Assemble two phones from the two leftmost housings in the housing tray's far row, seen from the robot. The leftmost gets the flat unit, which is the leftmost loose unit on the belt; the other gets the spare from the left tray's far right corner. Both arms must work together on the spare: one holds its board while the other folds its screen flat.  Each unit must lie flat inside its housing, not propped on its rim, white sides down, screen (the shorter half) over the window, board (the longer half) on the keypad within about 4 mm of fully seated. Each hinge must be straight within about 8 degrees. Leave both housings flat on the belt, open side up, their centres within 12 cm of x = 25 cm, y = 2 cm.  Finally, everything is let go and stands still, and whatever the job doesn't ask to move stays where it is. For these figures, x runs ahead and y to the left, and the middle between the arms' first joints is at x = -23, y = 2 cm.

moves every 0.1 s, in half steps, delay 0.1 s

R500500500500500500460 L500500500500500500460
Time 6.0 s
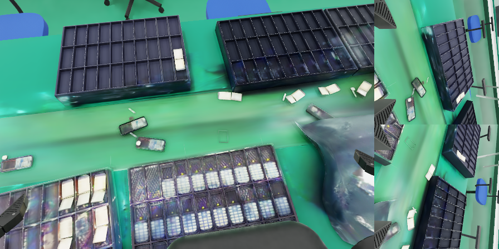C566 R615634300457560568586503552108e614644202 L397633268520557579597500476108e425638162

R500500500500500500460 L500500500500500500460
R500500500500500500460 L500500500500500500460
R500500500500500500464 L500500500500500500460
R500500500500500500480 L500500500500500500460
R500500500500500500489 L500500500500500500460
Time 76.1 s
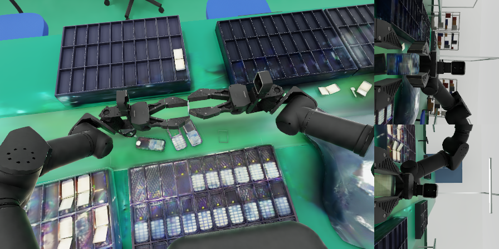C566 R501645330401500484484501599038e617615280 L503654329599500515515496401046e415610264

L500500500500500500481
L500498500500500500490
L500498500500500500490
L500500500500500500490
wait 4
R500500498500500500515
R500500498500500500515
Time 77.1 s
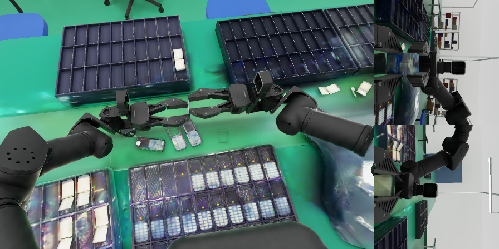C566 R501645330401500484484501599039e617615280 L503654329599500515515496401038e415609264

R500500498500500500512
R498500498500500500505
hold
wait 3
R512488502
R522476503
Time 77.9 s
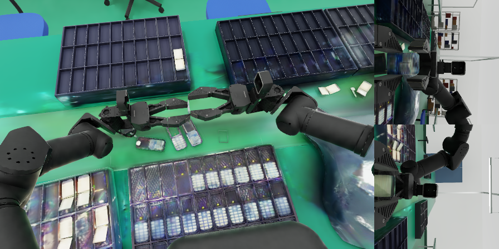C566 R502645329401500484484501599051e619613279 L503654329599500515515496401038e415609264

R541454510
R553438512
R566424516
R571418513
R567420514
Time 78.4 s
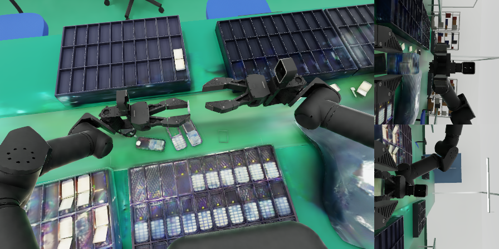C566 R516631332401500484484502599051e627606275 L503654329599500515515496401038e415610264

R561426513
R533456507
R512482504
hold
hold
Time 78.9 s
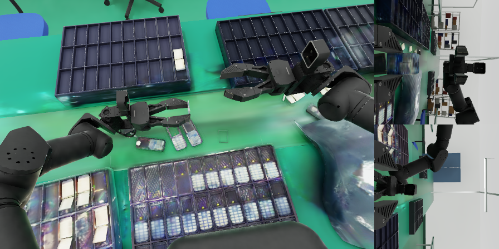C566 R524621333401500485485501599051e632600272 L503654329599500515515496401038e415608265

hold
L500500500506510511490
L500502498513518524490
L499496504520520531490
L497496504520520531490
L497498504518522531490
L497498504518522531490
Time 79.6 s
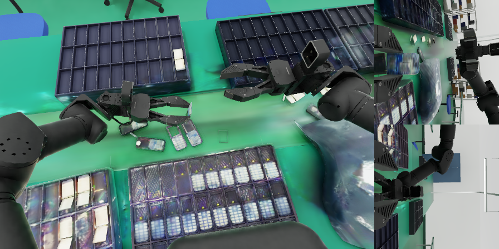C566 R524621333401500485485501599051e632600272 L503655328597523499496511401038e418600269

L497498506518520529490
L497498504518520529490
L497500504518522531490
L497498504518522531490
L497498506520520531490
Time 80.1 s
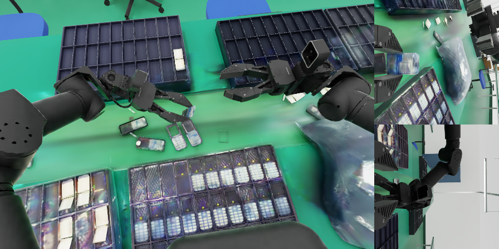C566 R524621333401500484484501599051e632600272 L503656328586549486473521406038e424589274

L495498503520520531490
L497496506518520531490
L497496506518520529490
L495498503518522531490
L495498503518522531490
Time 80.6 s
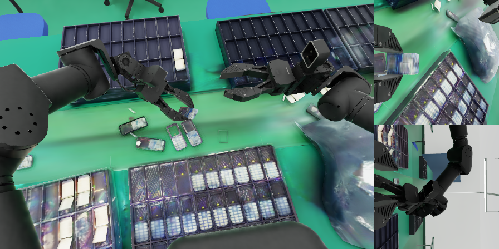C566 R524621333401500484484501599051e632600272 L503657328566573481449525417038e432578277

L497496504518522531490
L495498505518520529490
L497498506518520529490e524466500
L495498503518520531490e521468497
L506492503518522527490
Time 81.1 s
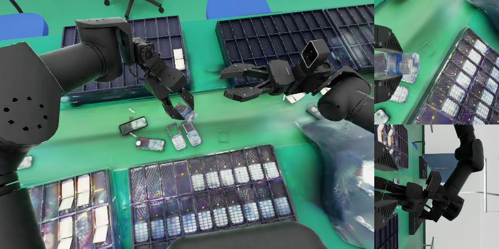C566 R524621333401500484484501599051e632600272 L501658328540590484429519433038e441568278

L504492501518522529490
L500494502518522529490
L497496504518522531490e523476495
L497498504518520531490e517482496
L510494498517520525490
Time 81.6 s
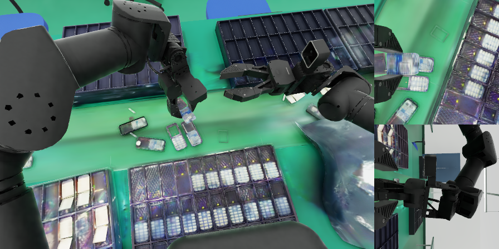C566 R524621333401500484484501599051e632600272 L501657329512599493414507450038e448561277

L504496499510514516490
L502494500503504505490
L495498503
L495498503
L495498503
L495498503
L497498504
hold
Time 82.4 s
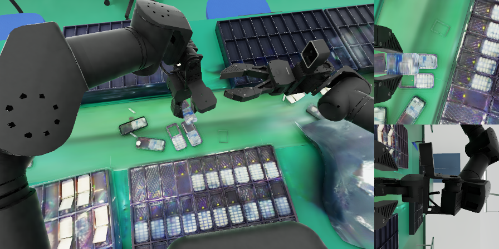C566 R524621333401500484484501599051e632600272 L501657328505600497410503456038e451559277

hold
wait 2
L496512497e496506501
L485544490499502504490e485528508
L477586476495504505490e467558515
L477620462493506503490e457584520
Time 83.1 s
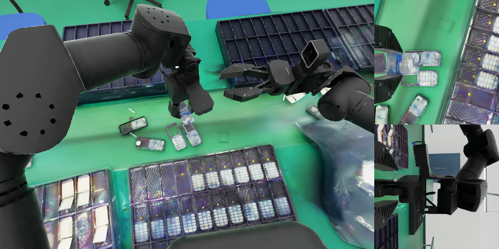C566 R524621333401500484484501599051e632600272 L497665328501600498410500457038e448565277

L478632458496506501490e451598515
L484628459500504500490e450602507
L491612464502502498490e456594499
L499586467e466578495
L503552478501500496490e481550495
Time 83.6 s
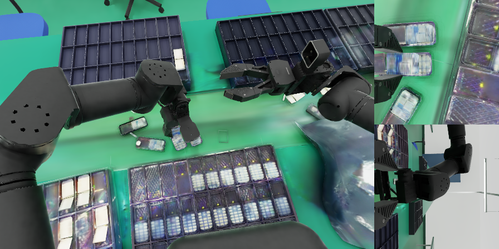C566 R524621333401500484484501599051e632600272 L491693321499600500408499460038e438584279

L506522489e490522497
L507504493
L505500497
hold
hold
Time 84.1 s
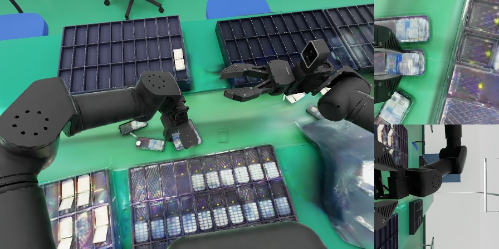C566 R524621333401500484484501599051e632600272 L492696320500600500409500460038e435589279

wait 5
L502502498
L505504497
L505502497
L502504498
L502504500
L500506500e496518497
L500506500e496520497
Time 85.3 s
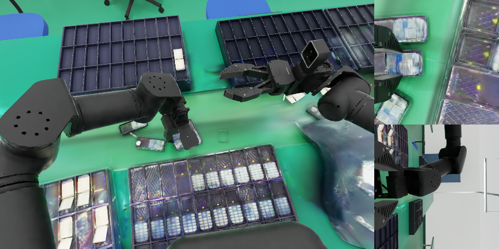C566 R524621333401500484484501599051e632600272 L492697320499600501408500460038e435590279

L502506498
L502504500
L500504502
L500506502
L500500500
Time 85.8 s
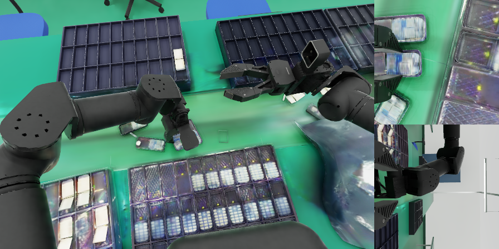C566 R524621333401500484484501599051e632600272 L492698319500600500408500460038e435592279

hold
hold
L498498500
L498496500
L498496500
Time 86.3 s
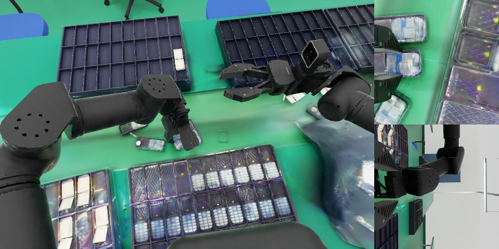C566 R524621333401500484484501599051e632600272 L492698319500600500409500460038e434592279

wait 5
L498498502
hold
hold
hold
hold
L500500500500500500514
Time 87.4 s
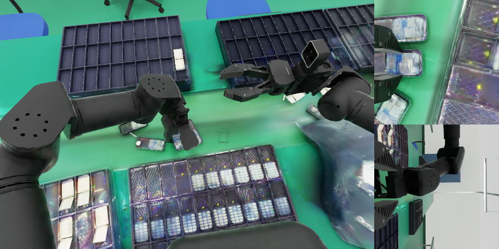C566 R524621333401500484484501599051e632600272 L492697319500600500409500460038e434591278

L500500500500500500511
L500500500500500500509
hold
hold
hold
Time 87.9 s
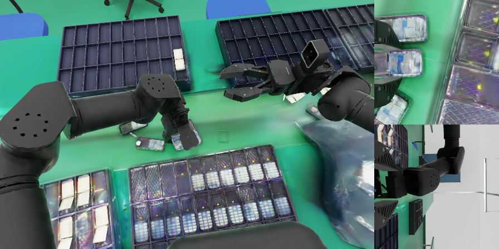C566 R524621333401500484484501599051e632600272 L492697319500600500409500460048e434591278

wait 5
L500494500
L500488500
L502472500
L502458500
L504438503
L504426503
